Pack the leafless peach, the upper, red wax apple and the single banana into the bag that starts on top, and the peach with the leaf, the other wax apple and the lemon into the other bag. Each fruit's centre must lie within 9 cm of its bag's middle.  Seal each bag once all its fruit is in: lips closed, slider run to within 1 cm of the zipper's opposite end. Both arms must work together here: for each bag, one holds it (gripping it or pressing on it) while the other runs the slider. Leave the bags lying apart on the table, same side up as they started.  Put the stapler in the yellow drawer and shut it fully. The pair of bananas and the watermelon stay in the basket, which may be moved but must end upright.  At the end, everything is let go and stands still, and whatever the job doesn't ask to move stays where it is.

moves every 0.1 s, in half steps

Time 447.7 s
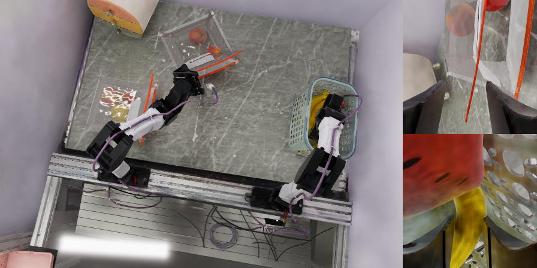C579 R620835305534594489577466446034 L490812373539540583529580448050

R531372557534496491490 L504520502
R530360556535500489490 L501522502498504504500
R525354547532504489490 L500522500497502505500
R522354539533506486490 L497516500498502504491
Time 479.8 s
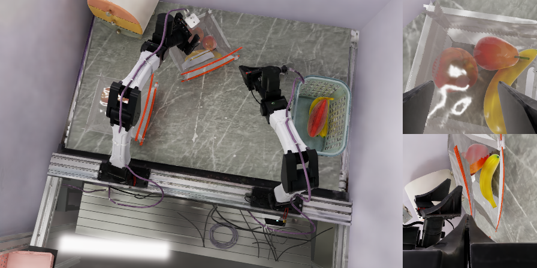C579 R540803374477552582513586450000 L494818413568549555560505420077

L495540497494498505500
L493540495494498505500
L493540495492498506500
L492538494492498506500
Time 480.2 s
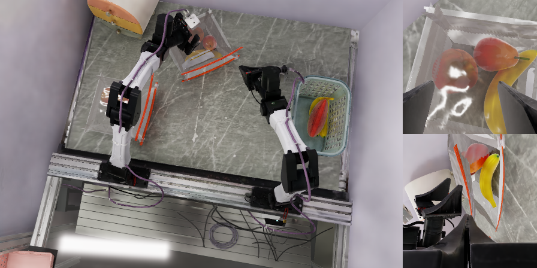C579 R540803374477552582513586450000 L495818413569548555560506420077

L494538492492500506500
L494538492492500506500
L494540492492500506500
L492540494492498506500
L492540494492498506500
L492538494492498506500
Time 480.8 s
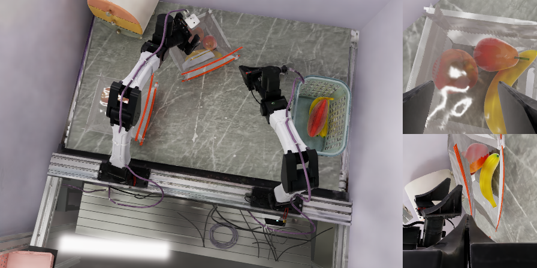C579 R540803374477552582513586450000 L495818413569547555560506420077

L494540492489498506500
L491540492489498506500
L491540492491498508500
L491538492491498508500
R489496527 L492540491491498508500
R477494555 L492540491491498508500
R472492567 L491540492491498508500
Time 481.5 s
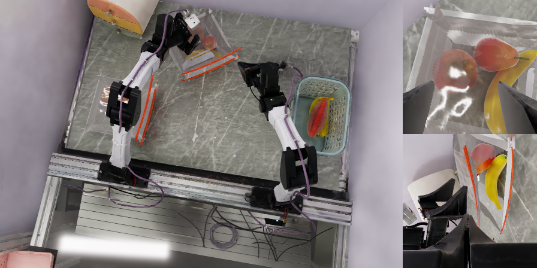C579 R538801379476550583514587452000 L495818413569547555560506420077

R469500572 L491540492489498506500
R472506570494504499500 L491540492491498508500
R478508565494506499500 L492540491491498508500
R478514567493508501500 L492540491491498508500
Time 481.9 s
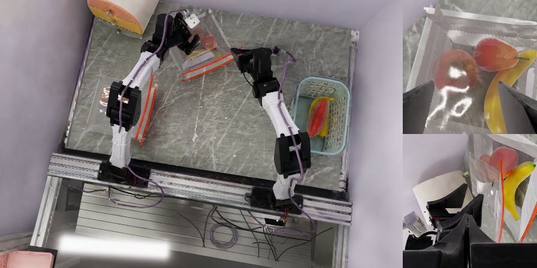C579 R532799391474548584514588454000 L495818413569547555560506420077

R479520569492508499500 L491540492489498506500
R488520551492508499500 L491538492491498508500
R501546523492508499500 L492538491491498508500
R514570491489508499500 L491538492491498508500
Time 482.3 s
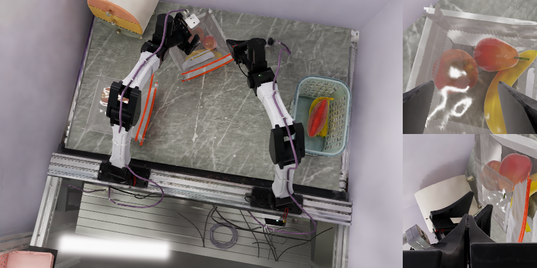C579 R528800399475548584514588455000 L495818413569547555560506420077

R522592479492508499500 L491540492491498508500
R524614470492508499500 L491540492489498506500
R524586478494508499500 L491540492489498506500
R521566488498508501500 L492540491491498508500
